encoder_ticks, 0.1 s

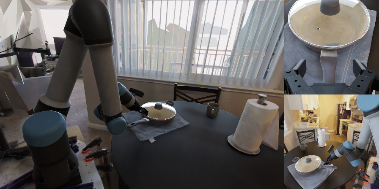R joints -185 -63 147 -214 -75 -17, 484 155 152, 65 20 -73, 30 -95 0, 76. Camera 46 -497 613, 51 76 -40, 84 -55 3
-60,1328,3717,-389,1196,1853,76

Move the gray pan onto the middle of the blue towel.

-64,1311,3727,-380,1202,1849,76
